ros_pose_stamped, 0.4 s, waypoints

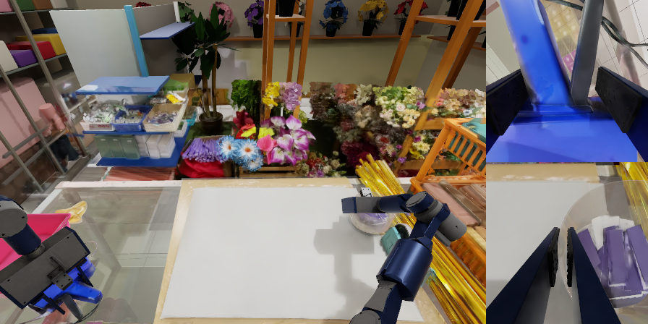R 663 -362 71, 66 0 -75, 0 -100 0, 7. L 394 453 34, -8 -11 -99, -88 48 1, 65. Base. Camera 111 1 659, 81 2 -58, 1 -100 -2
right_pose: {position: {x: 0.6634, y: -0.3623, z: 0.0712}, orientation: {x: -0.935, y: 0.002, z: -0.354, w: 0.000}}
right_gripper: {position: 0.0069}
left_pose: {position: {x: 0.3944, y: 0.4525, z: 0.0338}, orientation: {x: 0.510, y: -0.857, z: 0.030, w: 0.062}}
left_gripper: {position: 0.0655}
base: {forward: 0.0000, left: 0.0000, turn_left: 0.000}

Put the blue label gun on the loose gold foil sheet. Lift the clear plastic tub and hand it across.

right_pose: {position: {x: 0.6630, y: -0.3562, z: 0.1043}, orientation: {x: -0.936, y: 0.002, z: -0.353, w: -0.001}}
right_gripper: {position: 0.0000}
left_pose: {position: {x: 0.3948, y: 0.4409, z: 0.0714}, orientation: {x: 0.511, y: -0.857, z: 0.030, w: 0.061}}
left_gripper: {position: 0.0251}
base: {forward: -0.0003, left: 0.0000, turn_left: 0.000}
